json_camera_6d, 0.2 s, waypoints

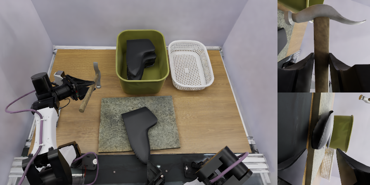R 45 331 836, -68 -50 54, -13 -64 -75, 56. L -206 -32 813, 71 -42 56, 4 -78 -63, 28. Camera 940, 2 -52 -85
{"right": {"position": [0.045, 0.331, 0.836], "rotation": [-0.723, 0.583, -0.371, -0.131, -0.643, -0.755], "gripper": 0.056}, "left": {"position": [-0.206, -0.032, 0.813], "rotation": [-0.698, -0.475, 0.536, 0.044, -0.776, -0.629], "gripper": 0.028}}

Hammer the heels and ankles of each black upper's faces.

{"right": {"position": [0.046, 0.336, 0.842], "rotation": [-0.719, 0.589, -0.369, -0.132, -0.637, -0.760], "gripper": 0.056}, "left": {"position": [-0.206, -0.032, 0.813], "rotation": [-0.698, -0.475, 0.536, 0.045, -0.776, -0.629], "gripper": 0.000}}
